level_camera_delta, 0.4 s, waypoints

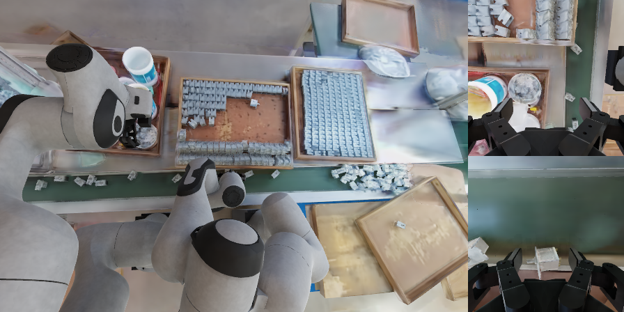R 74 955 154, 3 93 36, -100 4 -3, 60. L -238 645 241, 0 100 0, 4 0 -100, 85. Camera 960, 10 96 24, 99 -10 0

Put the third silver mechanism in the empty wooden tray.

R501503503501500500456
